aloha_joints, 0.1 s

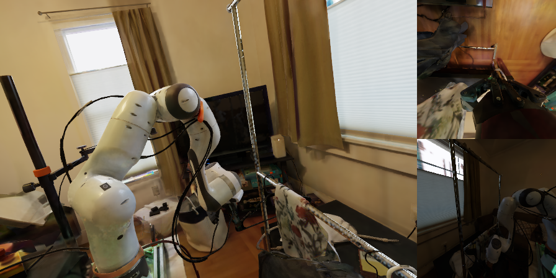R joints 31 41 -3 -126 -76 176 105, 424 289 208, 23 0 -97, 1 100 0, 6. Camera 191 -543 849, 20 95 -22, 95 -24 -19
[0.545, 0.712, -0.056, -2.206, -1.334, 3.068, 1.829, 0.07]

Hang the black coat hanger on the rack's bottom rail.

[0.541, 0.708, -0.060, -2.210, -1.335, 3.070, 1.826, 0.00]
